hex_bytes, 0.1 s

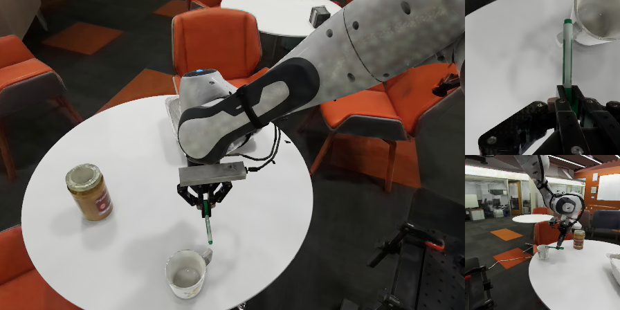R -22 636 421, 6 95 -29, -98 1 -19, 12. Camera 769, 5 71 70, 100 -7 0

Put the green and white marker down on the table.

78F7E08767D87FF853FFF
